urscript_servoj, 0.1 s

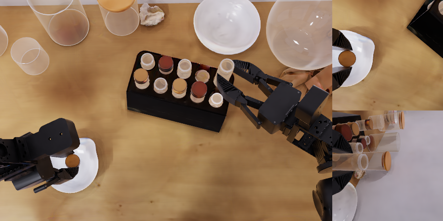R joints 16 -22 7 -98 -12 -8 39, 409 -121 136, 64 75 -17, 76 -65 0, 28. L joints -33 74 -69 -138 43 57 -8, 246 193 73, 11 -32 -94, -94 -34 1, 28. Camera 149 -4 858, 25 0 -97, 0 -100 0
servoj([0.2791, -0.3849, 0.1294, -1.7153, -0.2032, -0.1316, 0.6819]) # right
rq_move(179) # right
servoj([-0.5770, 1.2948, -1.2019, -2.4126, 0.7442, 0.9973, -0.1312]) # left
rq_move(179) # left

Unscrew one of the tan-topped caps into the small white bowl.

rq_move(255) # right
servoj([-0.5783, 1.2948, -1.2021, -2.4114, 0.7440, 0.9968, -0.1344]) # left
rq_move(255) # left
